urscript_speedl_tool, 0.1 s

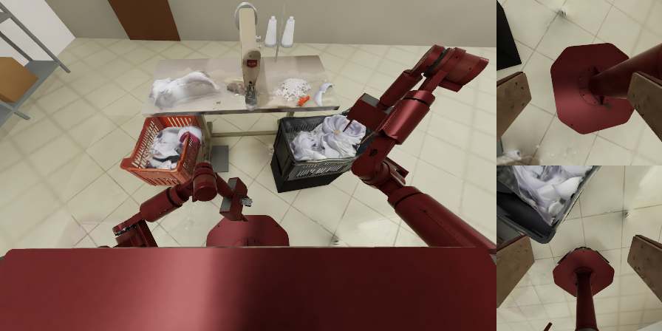R 428 505 396, -1 100 0, 70 0 -72, 74. L -2 674 134, 46 86 -23, -17 -17 -97, 74. Base. Head 0 63. Camera 703, 0 89 45, 100 0 0

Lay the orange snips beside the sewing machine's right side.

speedl(in_tool([0.000, 0.000, 0.000, 0.00, 0.00, 0.00]), a=5) # right
rq_move(0) # right
speedl(in_tool([0.000, 0.000, 0.000, 0.00, 0.00, 0.00]), a=5) # left
rq_move(0) # left
set_base([0.046, 0.008, 0.00])
set_head([0.00, 0.00])
